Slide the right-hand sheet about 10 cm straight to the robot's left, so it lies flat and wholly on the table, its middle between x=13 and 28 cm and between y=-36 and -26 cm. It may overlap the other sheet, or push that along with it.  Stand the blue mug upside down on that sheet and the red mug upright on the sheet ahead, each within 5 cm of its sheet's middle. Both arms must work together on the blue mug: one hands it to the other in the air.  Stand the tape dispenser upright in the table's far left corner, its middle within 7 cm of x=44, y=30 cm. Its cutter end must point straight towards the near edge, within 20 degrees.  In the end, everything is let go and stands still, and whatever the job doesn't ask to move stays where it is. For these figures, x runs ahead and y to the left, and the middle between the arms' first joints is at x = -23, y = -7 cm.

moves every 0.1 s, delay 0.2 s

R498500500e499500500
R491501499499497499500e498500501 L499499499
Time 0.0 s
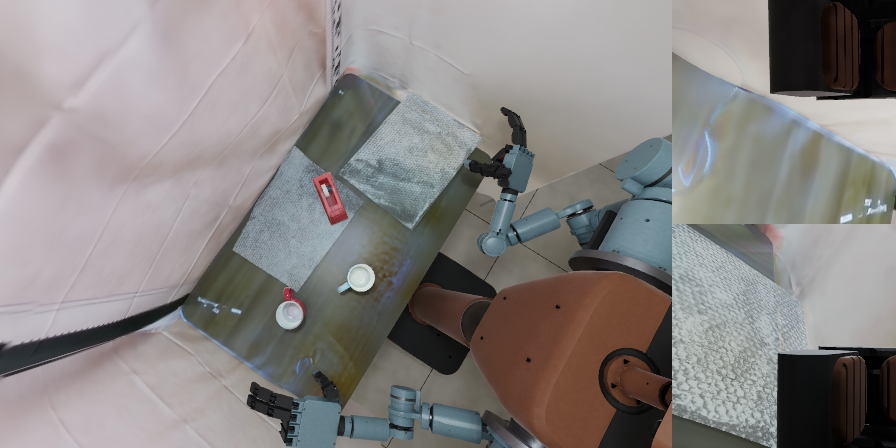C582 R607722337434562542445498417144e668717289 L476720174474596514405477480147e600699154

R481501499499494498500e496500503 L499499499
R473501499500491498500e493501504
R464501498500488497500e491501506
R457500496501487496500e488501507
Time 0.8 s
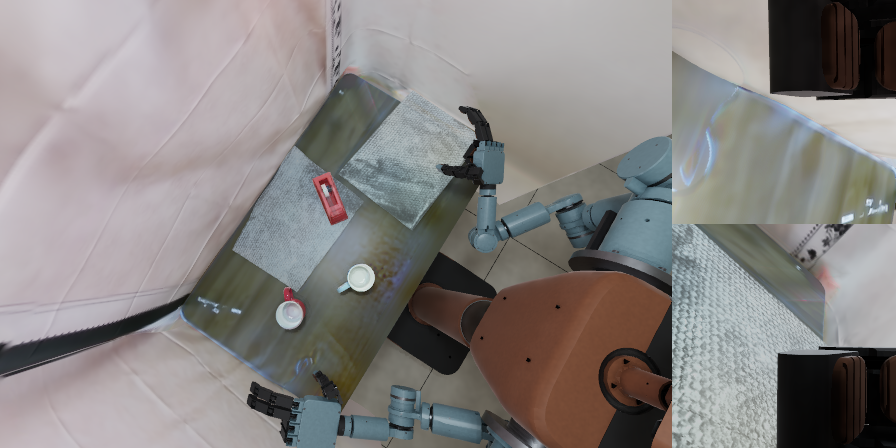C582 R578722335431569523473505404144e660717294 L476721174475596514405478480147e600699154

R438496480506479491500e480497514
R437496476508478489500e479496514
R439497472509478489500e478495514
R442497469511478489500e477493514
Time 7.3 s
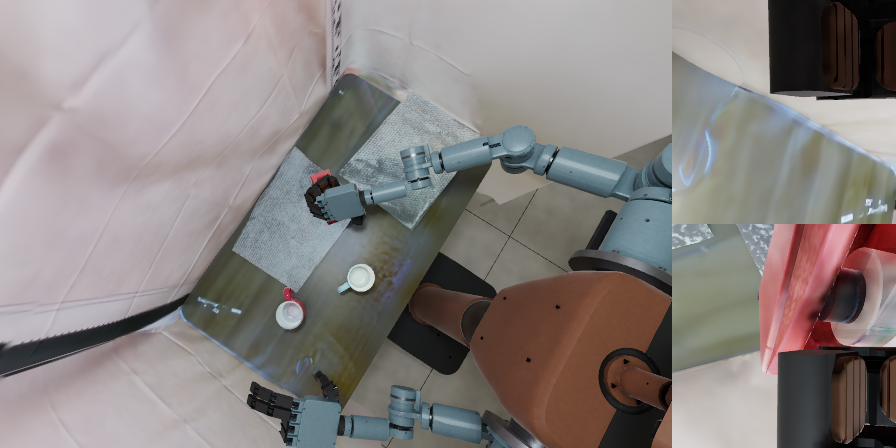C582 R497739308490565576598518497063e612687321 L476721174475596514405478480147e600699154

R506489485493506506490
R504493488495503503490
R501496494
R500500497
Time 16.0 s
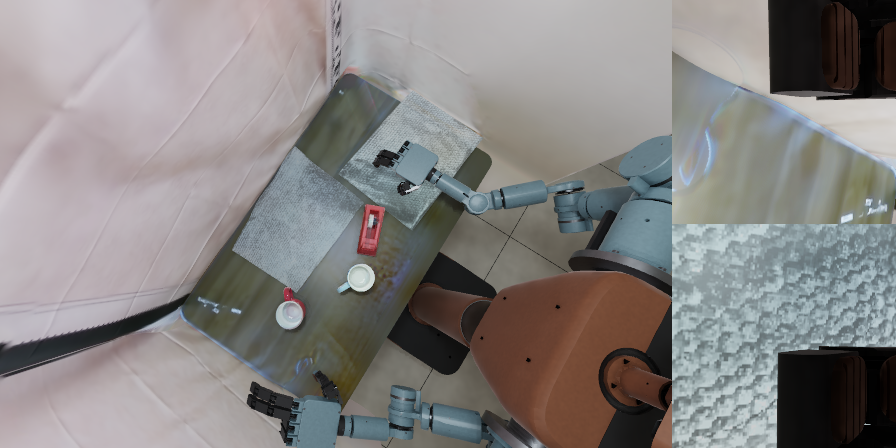C582 R550760328504600494549493413092e662717304 L476721174475596514405477480147e600699154

R500500500500500500500
R500500500
hold
hold
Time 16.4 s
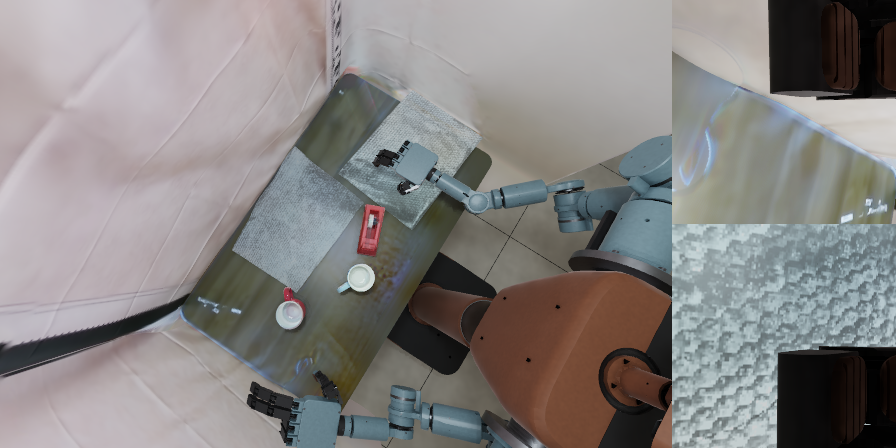C582 R550760329504600494549493413092e662717304 L476721174475596514405477480147e600699154

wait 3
L501502506501501499500e499500500
L501509526505505495500e496502502
L504516553510510490500e490505506
L510519578512515486500e486506508
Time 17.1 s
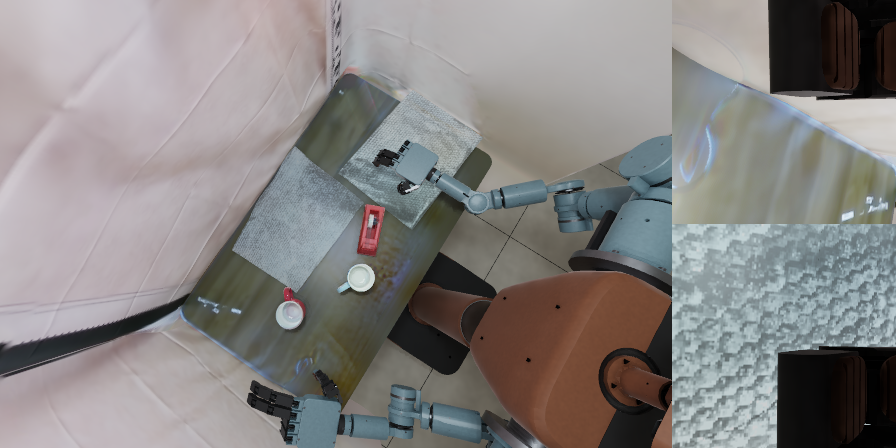C582 R550760328504600494549493413092e662717304 L476722179478596518403481482147e598700155

L519517598512520484500e481508510
L531510613511523483500e477508512
L546503620508527483500e474508513
L562496619505529484500e471508514
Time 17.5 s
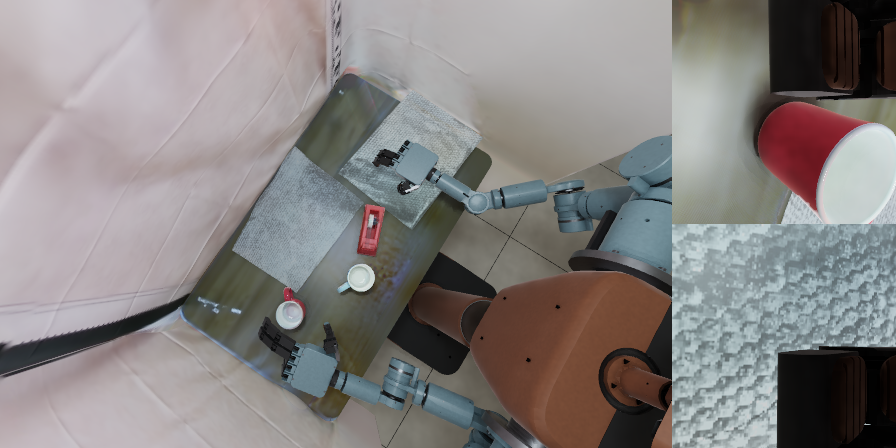C582 R550760328504600494549493413092e662717304 L484730220510592537401507509147e591702159

L570496603497528489500e470505516
L576496587492527493500e468505514
L570501565487523499500e466504514
L558508544484518505500e467501513
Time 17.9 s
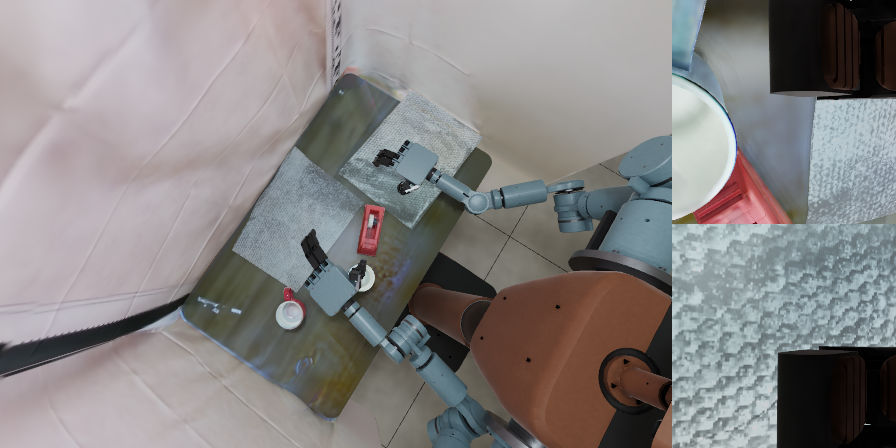C582 R550760328504600494549493413092e662717304 L514729267543587524417528549146e578705164

L542513526483513510500e469499512
L525514514484508513500e471498511
L510512506487504515500e474497510
L499510501490502515500e478497507
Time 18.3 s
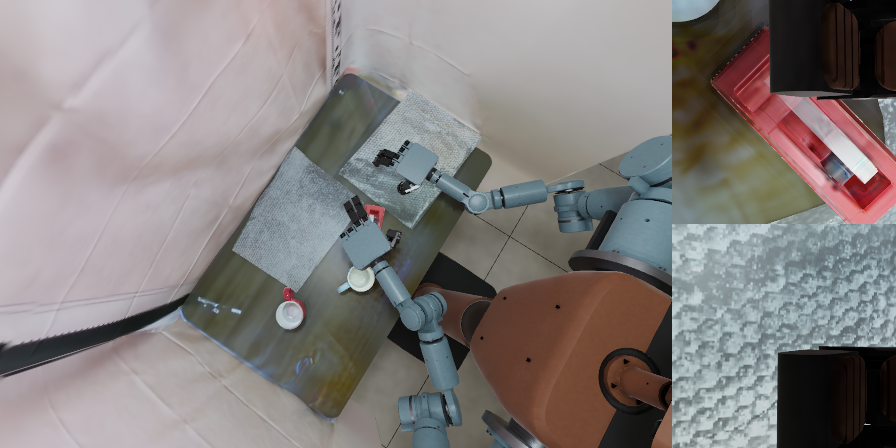C582 R550760328504600494549493413092e662717304 L534735280536593494425533557146e566705169

L493506500493500512500e484497505
L494503499497499507500e491498503
L498501500e497500500
hold
